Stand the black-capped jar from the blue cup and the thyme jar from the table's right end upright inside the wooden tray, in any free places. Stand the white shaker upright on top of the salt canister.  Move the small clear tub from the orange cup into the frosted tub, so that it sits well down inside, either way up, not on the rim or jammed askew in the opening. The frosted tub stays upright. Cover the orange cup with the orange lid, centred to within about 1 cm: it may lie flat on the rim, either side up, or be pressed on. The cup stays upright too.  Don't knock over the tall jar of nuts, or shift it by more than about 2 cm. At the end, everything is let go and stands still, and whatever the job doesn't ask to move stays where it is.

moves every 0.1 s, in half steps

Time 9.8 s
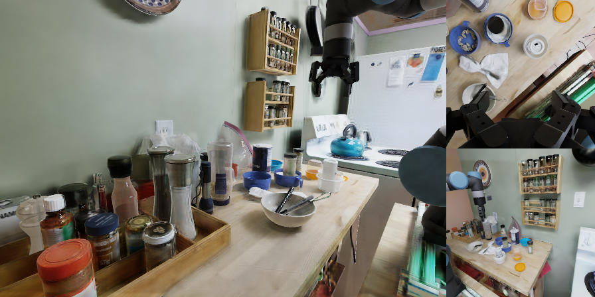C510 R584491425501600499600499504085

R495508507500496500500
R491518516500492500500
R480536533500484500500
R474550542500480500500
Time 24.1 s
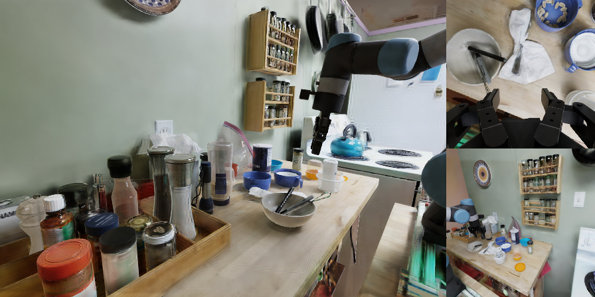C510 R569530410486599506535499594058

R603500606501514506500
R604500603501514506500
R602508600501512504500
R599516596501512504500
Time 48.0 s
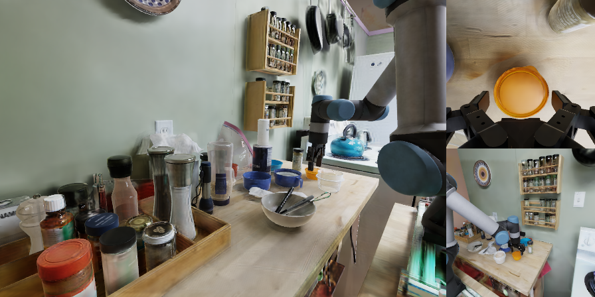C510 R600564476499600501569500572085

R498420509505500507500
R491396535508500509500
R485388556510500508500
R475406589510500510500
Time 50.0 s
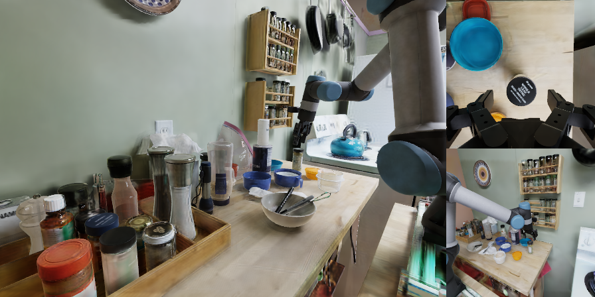C510 R591543507487598513569500572074

R497568507
R498562500
R500544498
R499520496
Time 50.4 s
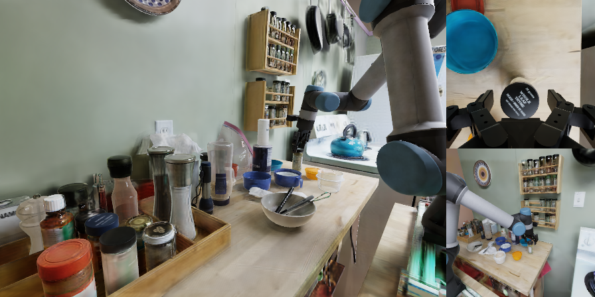C510 R591553507487598513569500572074

R499510496
R499504496
R500502498
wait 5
R500502498498500498460
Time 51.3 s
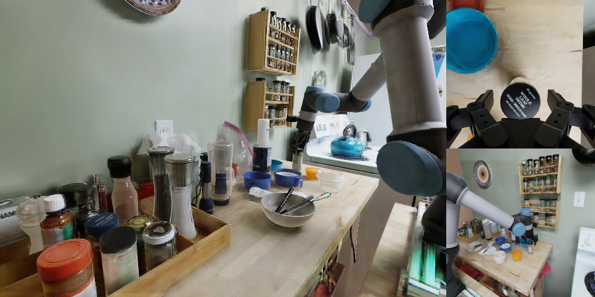C510 R591553507487598512569500572073

R500502498498500498460
R500500500500500500460
R500498502500500500460
R500498500500500500460
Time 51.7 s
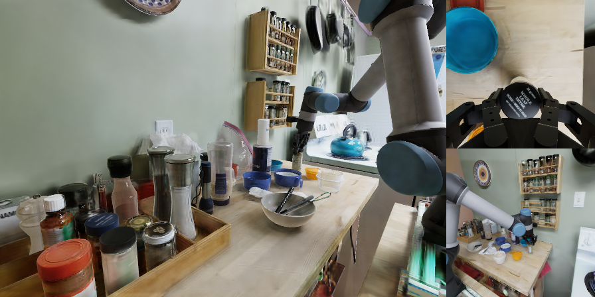C510 R591554507487598512569500572047

R500498500500500500460
R500500500500500500460
hold
hold
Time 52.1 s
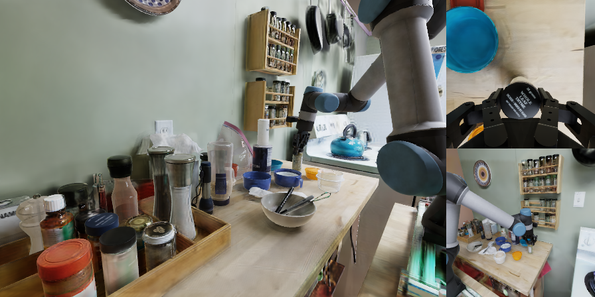C510 R591554507487599511569500572047

hold
hold
R502484500
R502470500
R504438497
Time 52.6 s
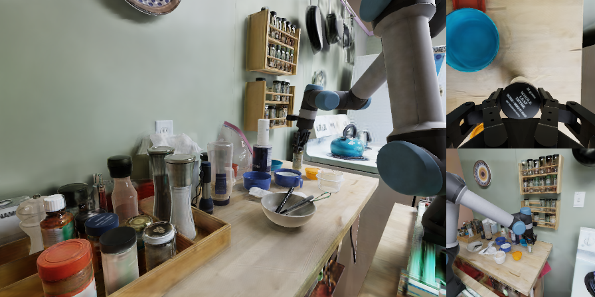C510 R591550507488599511569501572047

R504416497
R503390483
R498380472
R485392438
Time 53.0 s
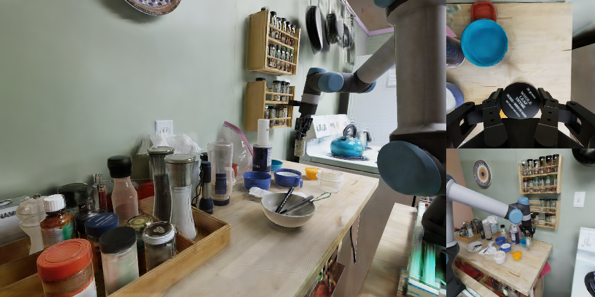C510 R591532502488599511569501572047

R474412413
R459446380
R455464366
R447478358
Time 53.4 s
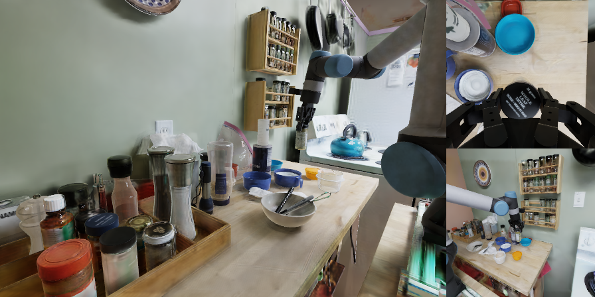C510 R584522481487599511569500572047

R443478360
R437482362
R434486362502498500490
R428488366
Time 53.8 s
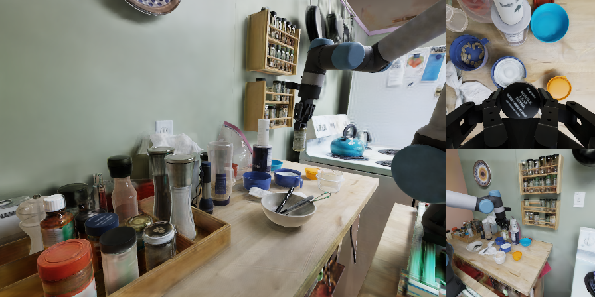C510 R572519456487598512569500573047

R424490366
R421492369
R419494369
R417494372
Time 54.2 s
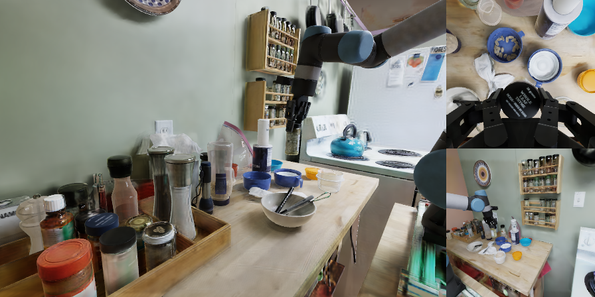C510 R557518432487598512568500573047

R419494371
R419496371
R419494371
R417494372
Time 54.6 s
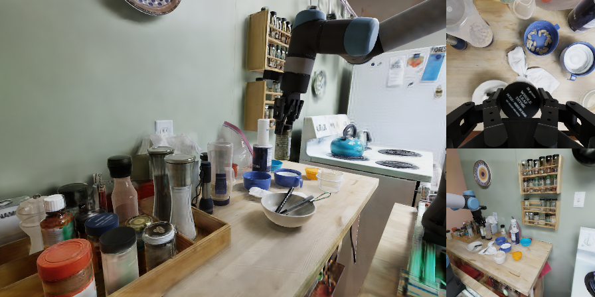C510 R542517408487598512568500573047

R416492374
R416494374500498500490
R416494374
R417494372
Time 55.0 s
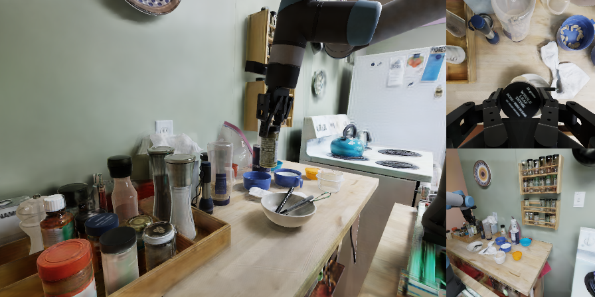C510 R526516385487598512568500574047

R415494372
R416494374
R412494375
R407496380
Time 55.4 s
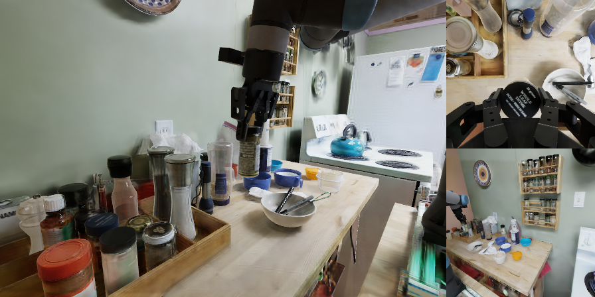C510 R510514362487598512568500574047

R399498386
R391498395
R386498400
R378498412
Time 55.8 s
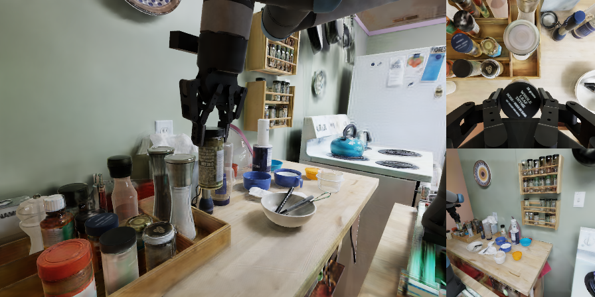C510 R490514343487598512568500574047

R374500419
R363500430500498500490
R363504436
R362504444
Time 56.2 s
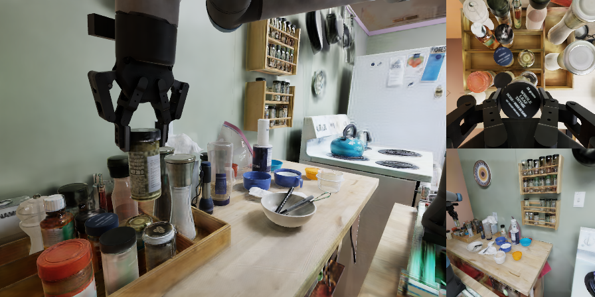C510 R465513330487598512567500574047

R367504447
R385502456
R400504461
R434504475
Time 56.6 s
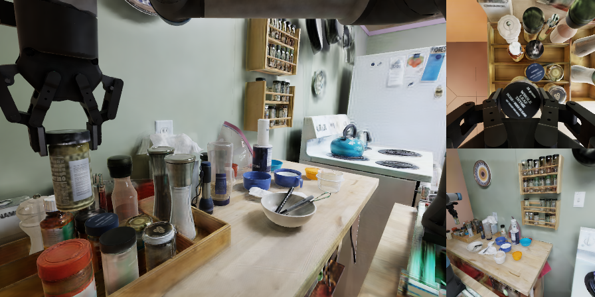C510 R445513322487598512567500574047

R453506481
R480504492
R491504496
hold
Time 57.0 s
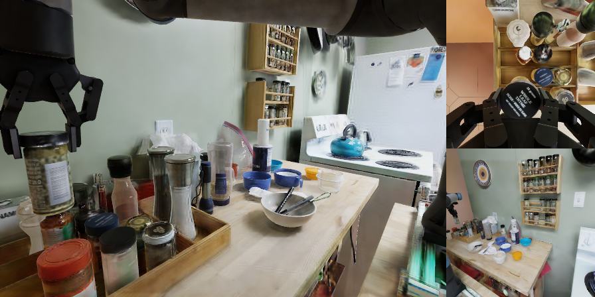C510 R440514320487598512567500574047

hold
R487506495
R476512491
R467540488
R469566490
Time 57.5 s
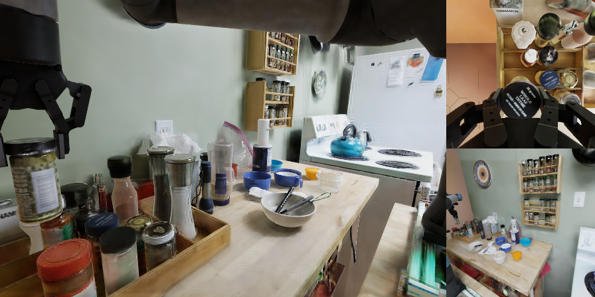C510 R436518319487598512567500574047

R480604492
R491624496
R500624498
R500612500
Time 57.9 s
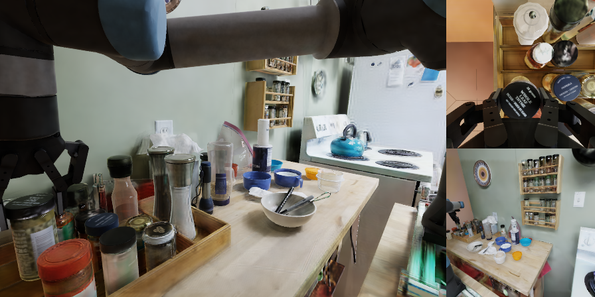C510 R434538318487598512567500574047

R500584500
R500566500
R500542500
R500532500
